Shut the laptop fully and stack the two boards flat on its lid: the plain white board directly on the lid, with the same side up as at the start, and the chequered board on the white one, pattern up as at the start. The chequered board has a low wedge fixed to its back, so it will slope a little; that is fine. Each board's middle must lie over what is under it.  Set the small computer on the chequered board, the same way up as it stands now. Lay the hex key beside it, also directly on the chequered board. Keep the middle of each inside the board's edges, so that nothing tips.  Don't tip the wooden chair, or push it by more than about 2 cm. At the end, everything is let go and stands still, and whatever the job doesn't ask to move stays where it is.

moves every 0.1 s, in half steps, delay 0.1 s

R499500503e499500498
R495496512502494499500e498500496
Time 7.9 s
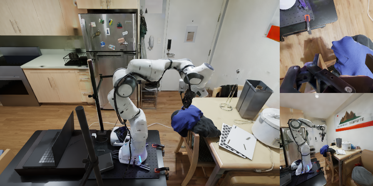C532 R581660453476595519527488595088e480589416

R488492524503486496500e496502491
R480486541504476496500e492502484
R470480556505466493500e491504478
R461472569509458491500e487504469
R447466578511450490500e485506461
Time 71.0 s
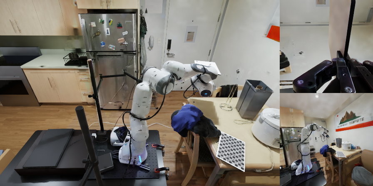C532 R651627536540495592500400495007e527592428

R453466539498506496493
R441462543500504496493
R426460539
R415462531500502496493
R411466523
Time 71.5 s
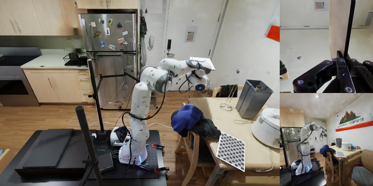C532 R640619547538494593499400494007e521590429

R428478507498504496493
R425480502496502497493
R419480503
R411478506497502499493
R423482503
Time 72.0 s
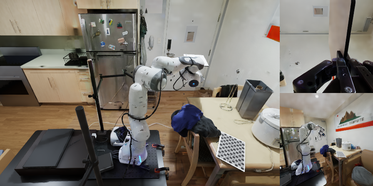C532 R628615552535494593498400495007e514589429

R419480503500502500493
R416478502500502500493
R411476505500500500493
R424480500e445494476
R422478501499502503493e444494474
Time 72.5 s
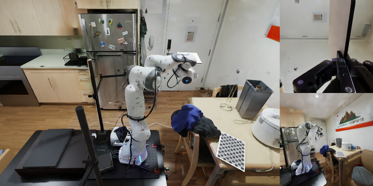C532 R613611557532495595497400495007e506587427

R420476502501502502493
R415472505502502504493
R431478497
R429476497501502502493
R424476500501500502493
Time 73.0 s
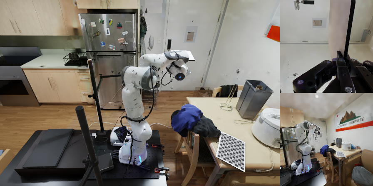C532 R600607562529495595498400495007e499587425

R415474505
R428480500
R427478501501502502493
R425478502501500502493
R418474506
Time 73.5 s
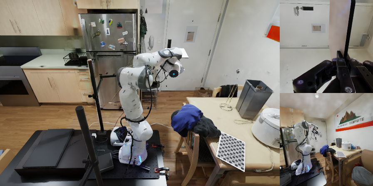C532 R586602567526495596498400495007e494587423

R433480500501500502493
R429478502
R428474503501500502493
R420472506
R435474504
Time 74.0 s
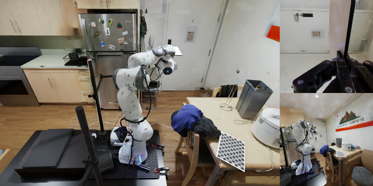C532 R571599571523495597498400496007e489587422

R433470505501502502493
R432466507501500502493
R426464513
R441468507
R437468509504502503493
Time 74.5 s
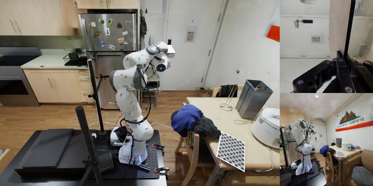C532 R555594576519496598498400496007e485588421

R436468510503500501493
R427464514
R442470509501502502493
R438468511500502500493
R437466514502500499493
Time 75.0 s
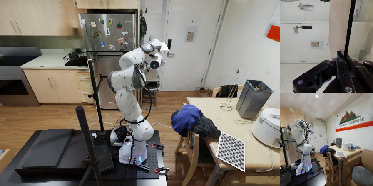C532 R543590580516496599499400496007e483588421

R428464518
R444470513
R442470514502500499493
R444468513
R437464516501500497493
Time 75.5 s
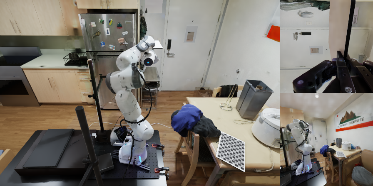C532 R526585584512495599500400495007e481589421

R453470513
R448468504499498498493
R447468497499496498493e488502495
R441466494500494500493e490502489
R452472493
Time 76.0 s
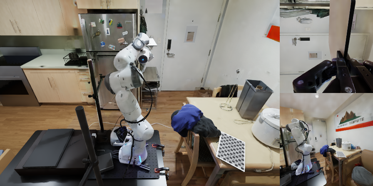C532 R514580586507495600500400494007e480589421

R455474482500496500493
R463476476499496498493
R468476471499496498493
R475478468
R483482471500498500493
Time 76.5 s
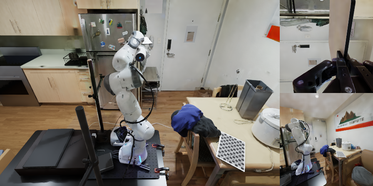C532 R504577584502495600500400495007e480589419

R490486471
R493490472
R495494473499500498493
R495494473
R495494473
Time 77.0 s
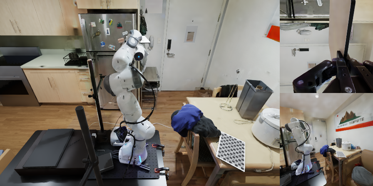C532 R501575583499494600500400494007e480589417

R500496473
R505498475
R509500478
R512500480
R514500479
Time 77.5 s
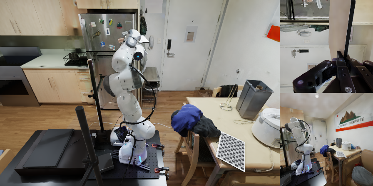C532 R499574582499494600500400495007e480589416

R512500483
R504500487
R501500493
hold
hold
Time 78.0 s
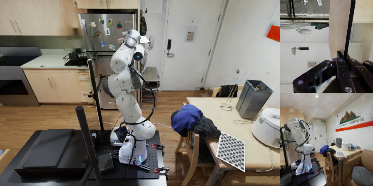C532 R501574580501495600500400495007e479589414

hold
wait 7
R473490491500492500493
R447482480500486500493
R423474467501482502493
R433480469501486502493
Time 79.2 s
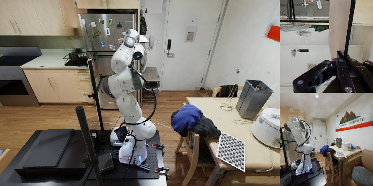C532 R494571578495495600500400495007e481589411

R432480463501486502493
R433480455500486500493
R426476450498484501493
R440482456498488501493
R436482454500488500493
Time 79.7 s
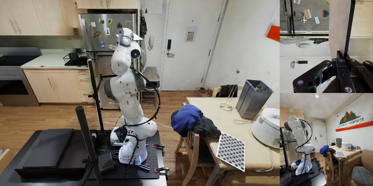C532 R481567573485495599501400495007e483589406

R435482455500488500493
R427480452500486500493
R441486458498488501493
R439484454498488501493
R436484454498486501493
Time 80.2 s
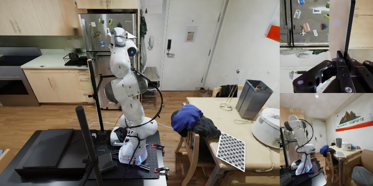C532 R468562566476494597501400495007e485589401

R428480451500484500493
R444486459500488500493e494510465
R440484456500488500493
R434484457499486498493
R420482453499482498493
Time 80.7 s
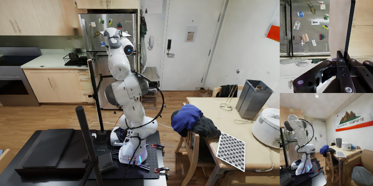C532 R457557560468494595502400494007e486590397

R433488460499484498493
R432486458497484499493
R429484457497484499493
R419480455497482499493
R434486462500486500493
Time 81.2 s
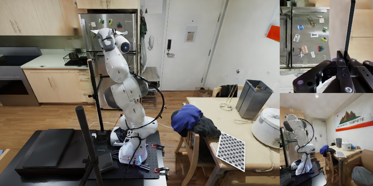C532 R441552552458495590502400495007e486591393

R433484460500486500493
R429478462500484500493
R421472459500482500493
R434474466500486500493
R433472464500484500493
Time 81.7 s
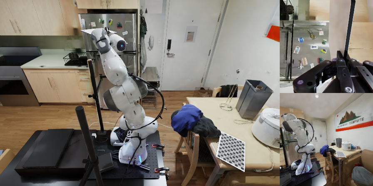C532 R428549545449495586503400496007e485592391

R428470464500484500493
R419466460500482500493
R435470468501486502493
R436472461501486502493
R436472454501484502493
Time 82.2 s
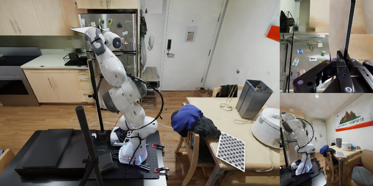C532 R416545538441495581503400496007e484592390

R430472446500482500493
R446476455500486500493
R449478447500486500493
R450482440500486500493
R444482429501484502493
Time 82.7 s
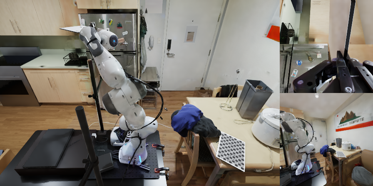C532 R405541529433495574503400496007e484593387

R457486441501488502493
R459488436501488502493
R459490431500486500493
R454492422498486501493
R466496437498488501493
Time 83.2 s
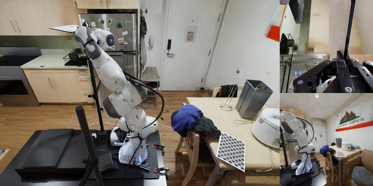C532 R397539517427495569504400496007e485595383

R466496432498488501493
R463500431500488500493
R459500422500486500493
R467500438498490501493
R465500435498488501493
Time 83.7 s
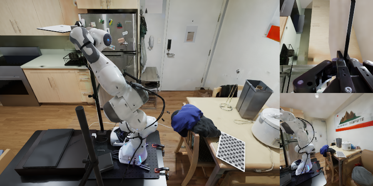C532 R388537503421495561504400496007e487597378

R463500431498488501493
R457500423498486501493
R467500438498490501493
R465498435500488500493
R462498434500488500493
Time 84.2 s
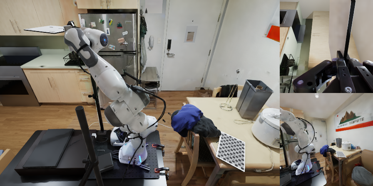C532 R382536491417495555504400497007e488599375

R456496426499486503493
R465494439499488503493
R462494434499486503493
R462494429499484503493
R458494420499482503493
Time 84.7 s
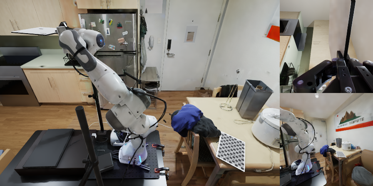C532 R374536478412496548503400497007e490600372

R468492440500486504493
R475502437498482505493
R479516432498478505493e520512481
R483524430500474504493
R497542428502470504493
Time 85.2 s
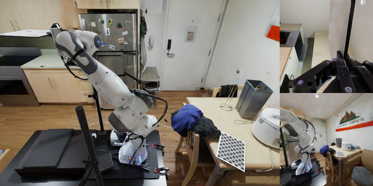C532 R368538465407496537504400499007e494601370

R510554430502468504493
R519564430504466503493
R520550450504476503493
R521552449504476504493
R523556444503474505493
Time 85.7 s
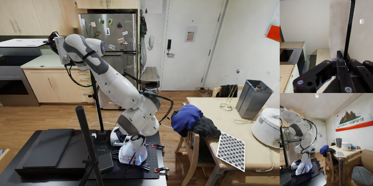C532 R368548453402497519503400501007e504603368

R523564435503468505493
R522550446503474505493
R524552445504474507493
R523554444504472507493
R524562436504468507493
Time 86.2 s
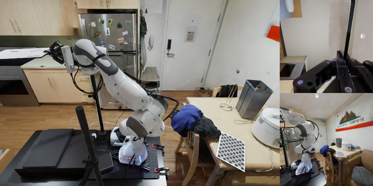C532 R370560443400498502502400502007e512604367

R521548449504476507493
R521552453504478509493e532522484
R518558455503480510493
R516570452503478510493
R514550466503484510493
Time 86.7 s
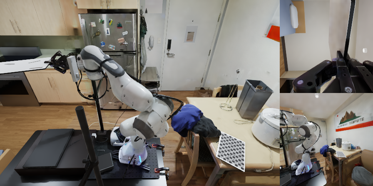C532 R371573434401499487501400502007e518606366

R512552474503488510493
R508556480503492510493
R503570483503492510493
R502556486503494510493
R498560487504496509493
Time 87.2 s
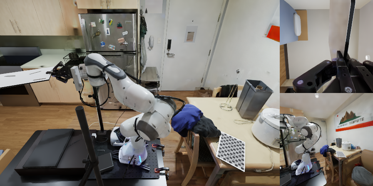C532 R371587430402499480500400502007e521607366

R495564489504498509493
R493574490504498509493
R494560492502500508493
R495562494502500508493
R492564493503498510493
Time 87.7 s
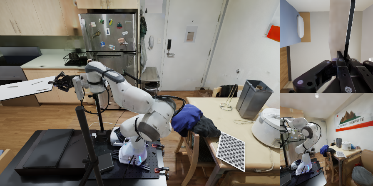C532 R369601429402500479499400502007e522608366

R489574492503498510493
R491560496503498510493e486504489
R487562497503500510493e483500493
R486564498503500510493
R485572501503500510493
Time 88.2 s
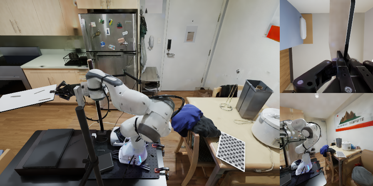C532 R368616427403501477499400502007e520607366

R487558504504500509493
R486560507504500509493
R484562508503502510493
R480572505503502510493
R483556506503502510493
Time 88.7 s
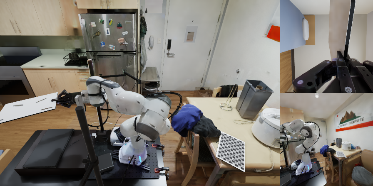C532 R366631426403502476498400502007e517605367

R484558508503502510493
R482560509503502510493
R479572508503502510493
R482558509503502510493
R480560510503502510493
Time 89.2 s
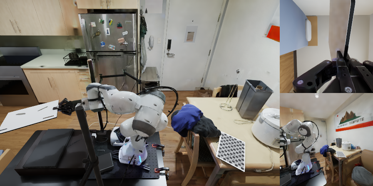C532 R363647425403503475497400501007e511601371

R480562510503502510493
R478572509503502510493
R480556510503502510493
R481560512503502510493
R479562511503504510493e439462575
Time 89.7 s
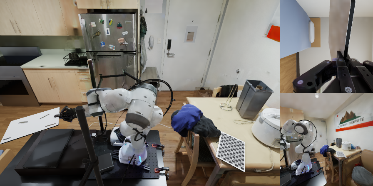C532 R361661424404504473496400501007e503596378

R480568510503504510493e438462585
R480556510501504511493
R483548511501504511493
R483538511501504511493
R485530510502504508493
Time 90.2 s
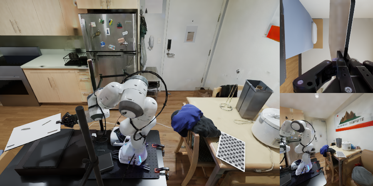C532 R360675423404505472495400501007e494591389

R484520508502504508493
R484512508504504509493
R484506508504504509493
R484502508504504509493e481492543
R484502508503504510493e483492542
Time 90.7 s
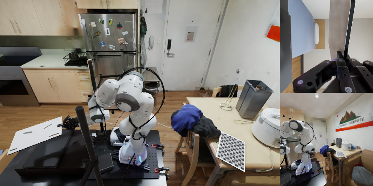C532 R360681423404506472494400500007e490589397

R486502507503504510493
R487502509503504510493
R487496511504506509493
R487490511504506509493
R487484511504504509493e494498514
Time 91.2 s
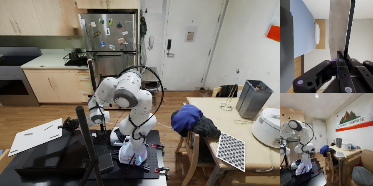C532 R360684423404506472494400501007e488589401

R487482511504504509493e496498511
R487482511504504509493
R489484510502504508493
R495490507501504506493
R497494504
